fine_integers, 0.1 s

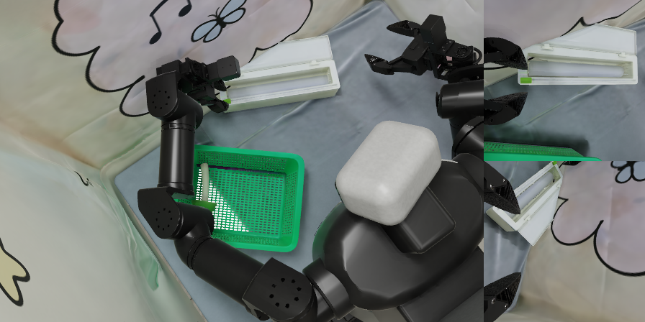R 374 -339 233, 77 21 -60, 26 -96 1, 92. L 503 43 123, -19 -38 -91, -89 45 0, 39. Camera 142 247 1434, 14 -10 -98, -58 -81 0
37399,-33901,23258,-26866,-3689,-13514,9240,50294,4326,12265,14425,-23433,3174,3858

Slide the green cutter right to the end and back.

37399,-33901,23258,-26866,-3689,-13514,9240,50214,3981,11031,14395,-23435,3165,3448
